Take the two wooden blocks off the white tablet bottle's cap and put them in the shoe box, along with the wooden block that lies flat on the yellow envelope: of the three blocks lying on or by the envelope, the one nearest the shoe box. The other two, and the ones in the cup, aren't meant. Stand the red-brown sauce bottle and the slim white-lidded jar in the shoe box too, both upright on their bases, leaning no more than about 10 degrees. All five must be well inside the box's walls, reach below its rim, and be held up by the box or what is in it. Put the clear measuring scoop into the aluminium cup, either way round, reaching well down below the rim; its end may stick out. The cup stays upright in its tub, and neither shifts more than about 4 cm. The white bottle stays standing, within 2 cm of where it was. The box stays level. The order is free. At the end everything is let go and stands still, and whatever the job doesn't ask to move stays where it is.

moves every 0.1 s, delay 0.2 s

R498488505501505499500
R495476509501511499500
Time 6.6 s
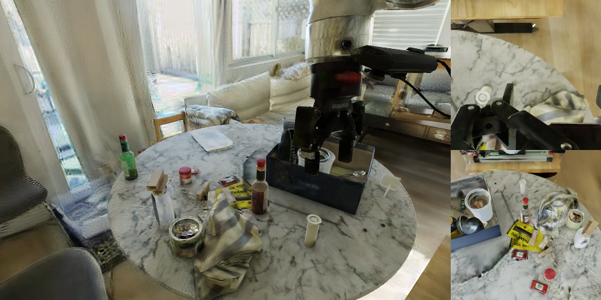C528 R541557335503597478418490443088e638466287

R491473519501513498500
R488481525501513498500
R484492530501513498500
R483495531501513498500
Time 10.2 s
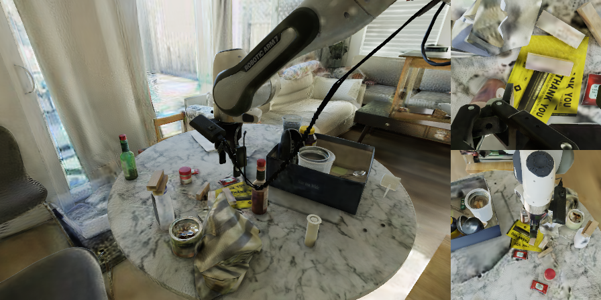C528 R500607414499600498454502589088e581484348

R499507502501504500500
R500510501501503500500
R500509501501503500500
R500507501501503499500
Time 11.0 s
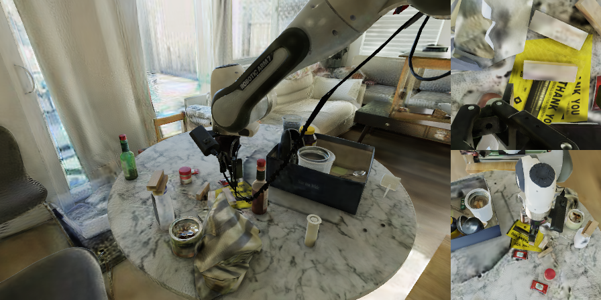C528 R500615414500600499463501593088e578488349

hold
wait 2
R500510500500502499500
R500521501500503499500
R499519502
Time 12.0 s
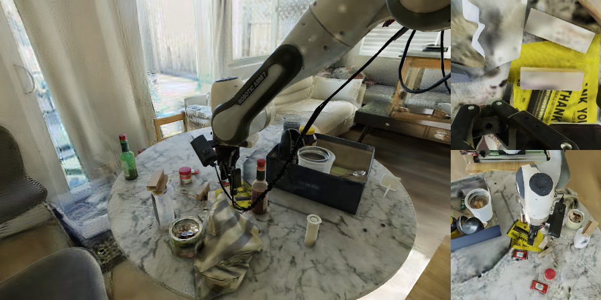C528 R500624415501600500467501594088e574492351

R500507502
R499504501
R500506500
R499509500
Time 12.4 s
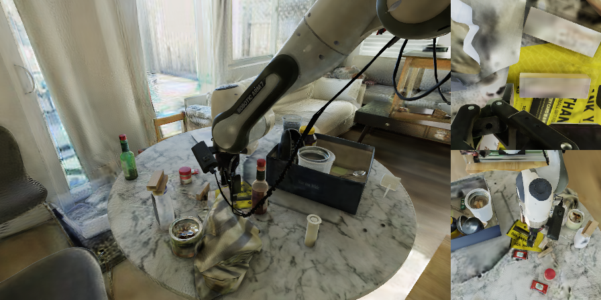C528 R500628415501600500468501595088e573495353

R499508501
R499508501
R500506501
R500503501
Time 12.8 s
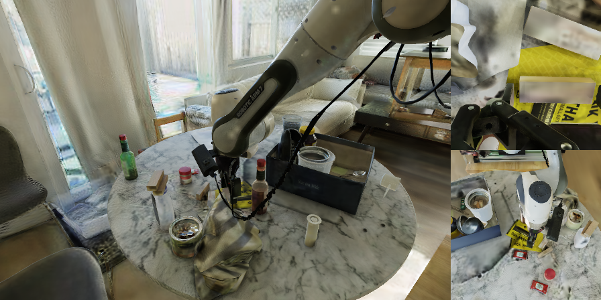C528 R500631415501600499468501595088e572496353

R499500500
R499500500
hold
hold
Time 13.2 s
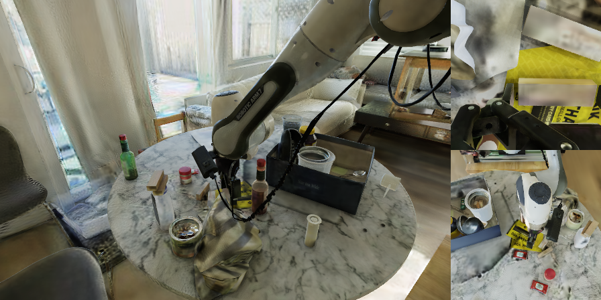C528 R500632415501600500468501595088e572497354

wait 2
R500500500500500500460
R500500500500500500460
R500500500500500500460
R500500500500500500460
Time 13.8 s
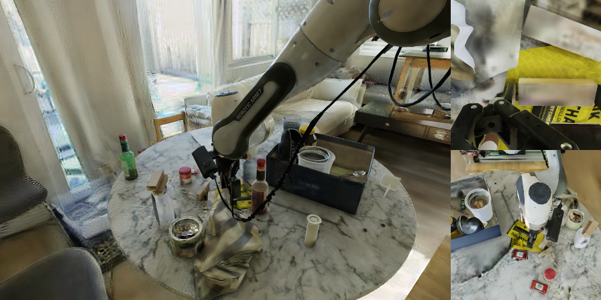C528 R500632415501600500468501595081e572497354

R500500500500500500460
R500500500500500500460
R500486500
R500473500
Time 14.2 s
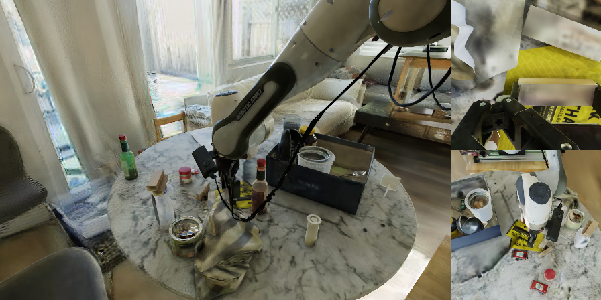C528 R500632415501600500468501595075e572496353

R501453499
R502446498499499500490
R505444499499492500490
R508445501499485500490
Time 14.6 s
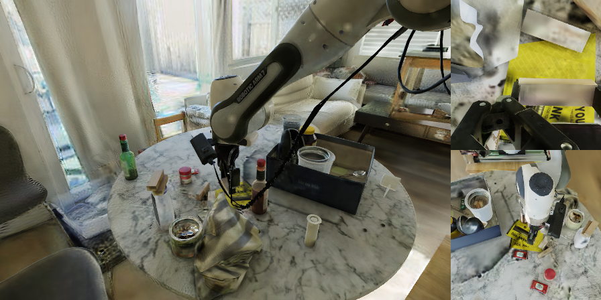C528 R499619416501600500468500595075e576490350

R517449505499484501490
R524451507498484501490
R529462508498486501490
R528470508499488501490
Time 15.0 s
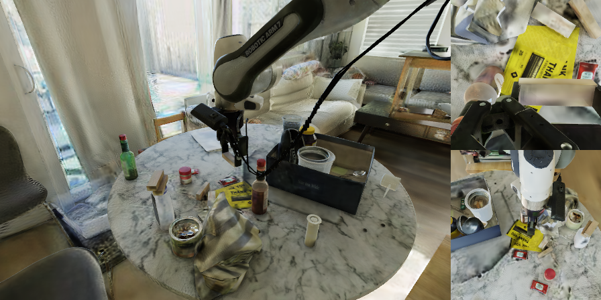C528 R504596417500600499449501586075e584480345

R528480508499490500490
R528483508499491500490
R529486509499490501490
R531488509500490501490
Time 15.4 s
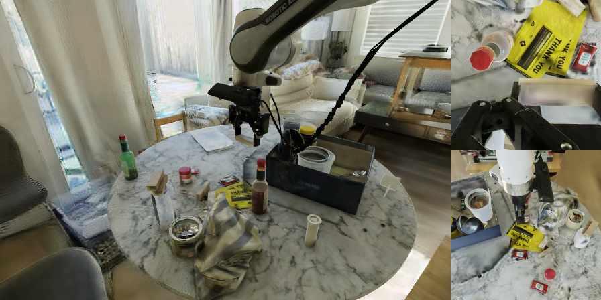C528 R515584421500600497434503575075e592474341

R533491509500490500490
R532492510499490500490
R532495511499490501490
R533496511499491501490
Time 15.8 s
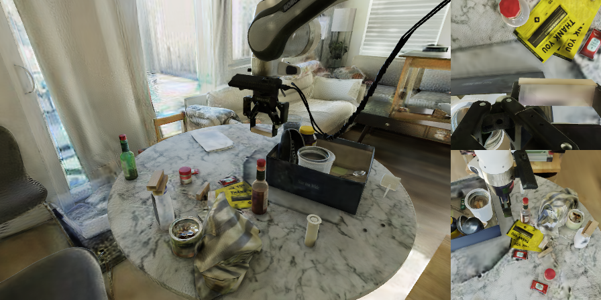C528 R528579426500600496423503564075e598471339

R533498510500491501490
R532499510500490500490
R533501511499490500490
R533502511499490501490
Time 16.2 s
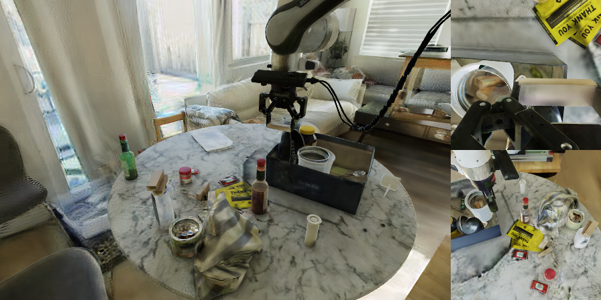C528 R542577431500600494415503552075e602470339

R533502510499490501490
R532503510500490501490
R531504510500490500490
R532506511500491500490
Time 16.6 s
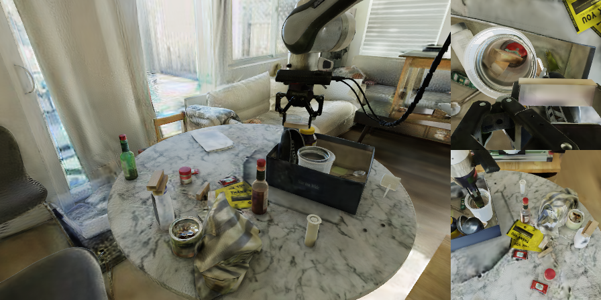C528 R556578435500600493408503538075e605469339

R533507512500491500490
R532508512500490501490
R531509511500490501490
R531509511500490501490
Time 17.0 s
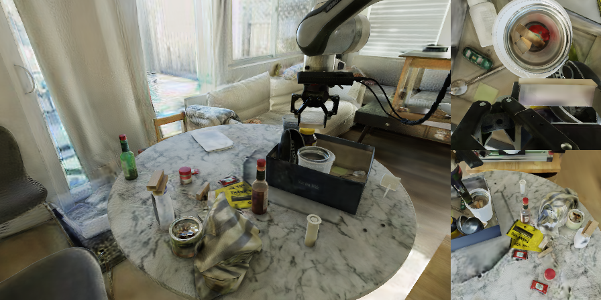C528 R569581440500600492403502524075e608470341

R531510511500490500490
R530511511499491500490
R517507507500495500490
R515506507500495500490
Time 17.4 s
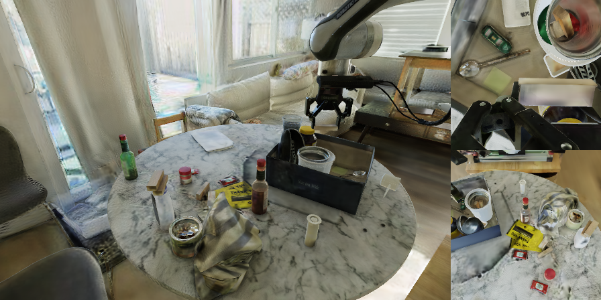C528 R582585444500600491400501509075e610471344

R514506505500494500490
R520508507500495500490
R513506506500496500490
R507505504500497500490
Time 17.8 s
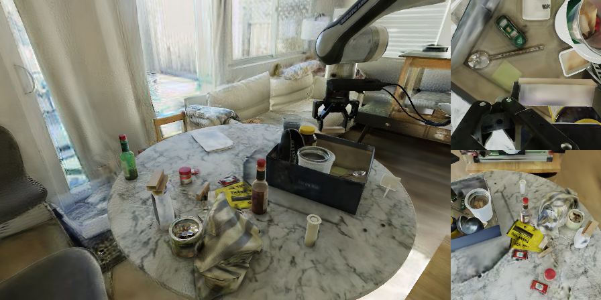C528 R589588447501600490400501501075e611472346

R506505503500497500490
R508506503
R507505503500498500490
R506504502500497500490
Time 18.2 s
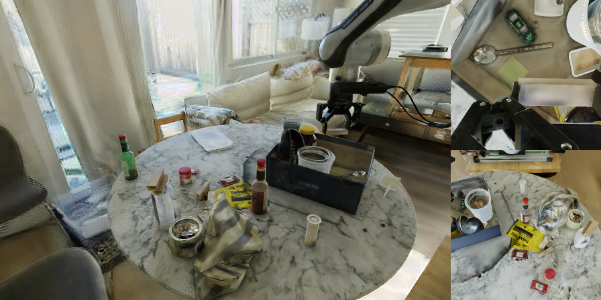C528 R593590448501600490400501496075e611473348

R506504503
R507505503500498500490
R504504502
R502502502
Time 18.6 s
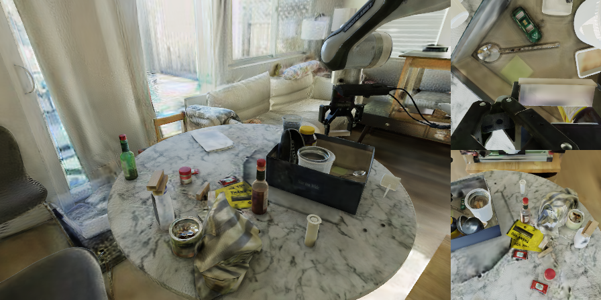C528 R595592449501599490400500493075e612474349

hold
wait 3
R500512500
R499524500
R498535500501500500490
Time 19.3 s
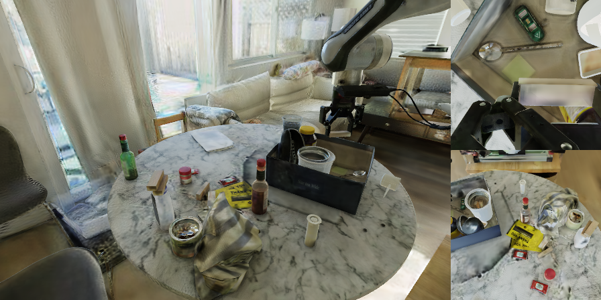C528 R596593450501599490400500492075e611474351

R498535500
R499533499
R499533500
R499534501
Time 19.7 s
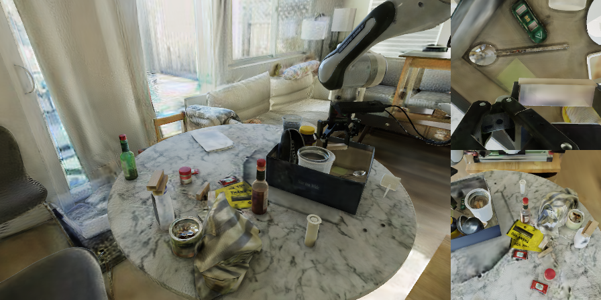C528 R595607449501600490400501492075e610478356

R499531501
R500519501
R500514501
R499513500
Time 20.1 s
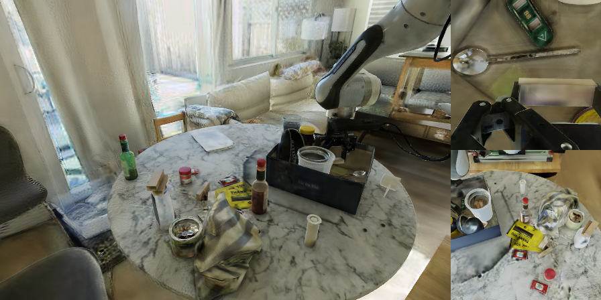C528 R595620449501600490400501492075e609483362

R499516501
R499513501
R500506501
R500505500
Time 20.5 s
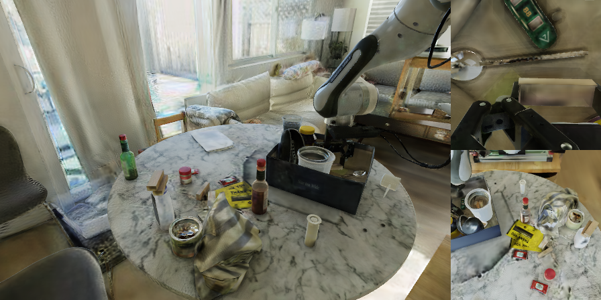C528 R595626449501600490400501492075e608486365

R500506501
R500508501
R500508501
R500507500
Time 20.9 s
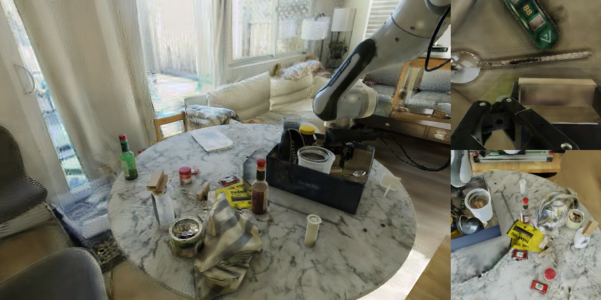C528 R595629449501600490400501492075e608488366

R500504500
hold
hold
hold
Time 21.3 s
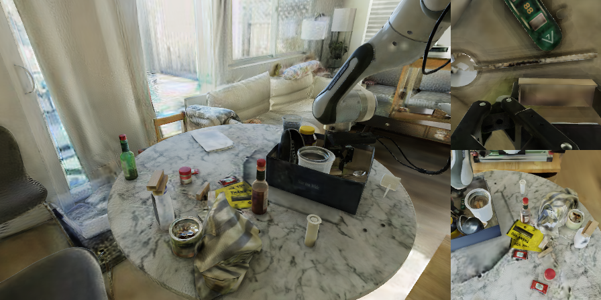C528 R595631449501600490400501492075e607489367

hold
R499500500501500500514
R499500500501500500511
R500500499500500500511
R501499500500500500505
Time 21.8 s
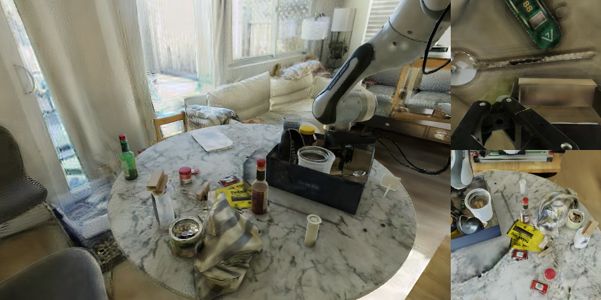C528 R595631450501600491400500492078e607489367

R500486500
R500473500
R500455498
R501448498
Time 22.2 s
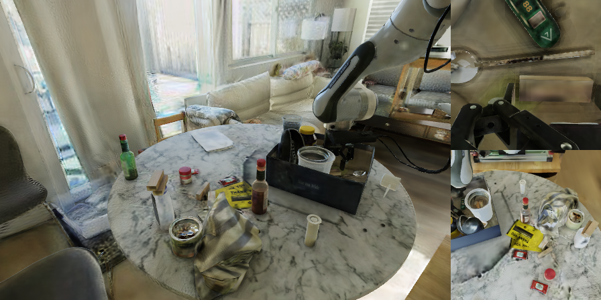C528 R595628450501600491400500492086e608487365

R499445497
R497446497
R487458493
R478468490500501499500
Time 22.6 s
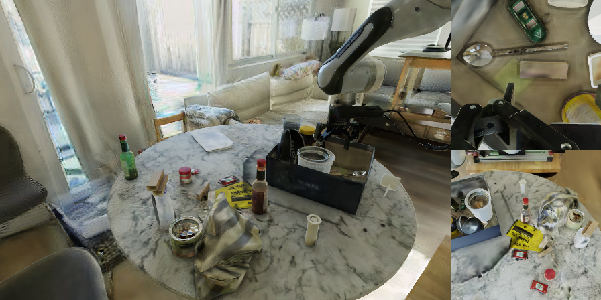C528 R594606449500600491400500492086e610478355

R472480487
R474484487
R475487487501500499495
R473489488501501499495
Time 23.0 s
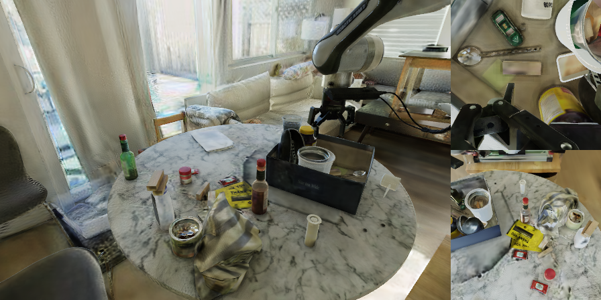C528 R585592445501600491400500492086e609473347

R471490486
R472491487
R473492487501500500500
R472493487
